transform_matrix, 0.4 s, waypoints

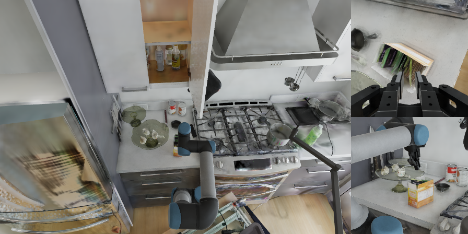R 366 -52 243, 35 -18 -92, -92 11 -37, 18. Camera -434 442 1503, 59 -32 -74, -48 -88 0
matrix: -0.172 -0.921 0.349 0.366 -0.977 0.115 -0.180 -0.052 0.126 -0.372 -0.920 0.243; gripper: 0.018

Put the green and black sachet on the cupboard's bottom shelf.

matrix: -0.193 -0.926 0.324 0.381 -0.972 0.135 -0.193 -0.040 0.135 -0.353 -0.926 0.209
